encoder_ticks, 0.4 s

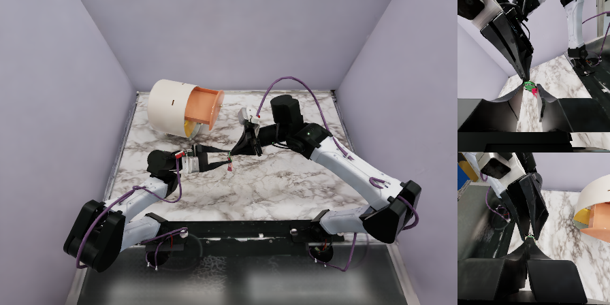R joints 38 79 74 -24 -55 -23, 207 22 298, -11 95 -28, 99 11 -3, 2. L joints -26 68 25 71 64 3, 198 48 276, -3 -98 21, -88 -7 -46, 30. Camera -113 44 852, 49 -1 -87, -1 -100 0
2482,2949,2894,1776,1424,1783,2,1750,2818,2329,2854,2774,2087,30

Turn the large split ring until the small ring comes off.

2481,2949,2897,1774,1424,1781,0,1675,2640,2506,2120,2614,2370,15
